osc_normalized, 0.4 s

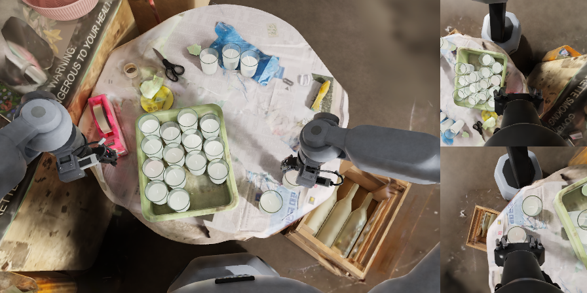R 372 -237 80, 0 0 -100, 38 92 0, 67. L 404 314 211, 0 0 -100, -25 97 0, 77. Camera 130 19 1038, 35 -3 -94, -10 -100 0

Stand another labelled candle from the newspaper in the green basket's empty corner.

[-0.003, -0.003, 0.200, 0.000, 0.002, -0.009, -0.15, 0.000, 0.000, 0.000, 0.000, 0.000, 0.000, -0.71]
